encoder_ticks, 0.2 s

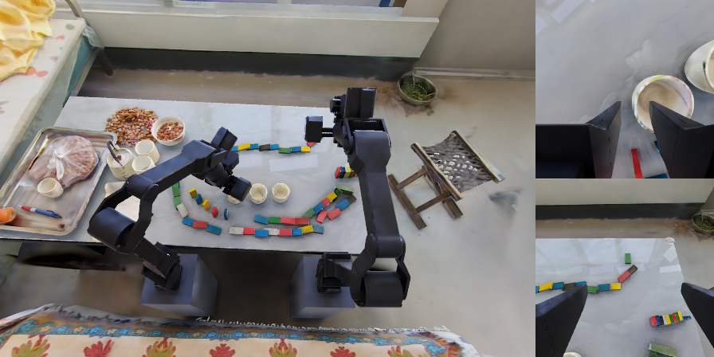R joints 1 69 73 -44 1 1, 349 -227 272, 76 0 -65, 0 -100 0, 86. L joints -27 89 58 -46 3 3, 271 82 58, 17 -15 -97, -50 -86 5, 26. Camera -149 -39 845, 50 -1 -87, 2 -100 2
2061,2833,2880,1545,2056,2058,86,1743,3061,2705,1524,2088,2078,26

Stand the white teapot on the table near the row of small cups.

2061,2833,2880,1545,2056,2058,86,1743,3050,2735,1485,2088,2078,25
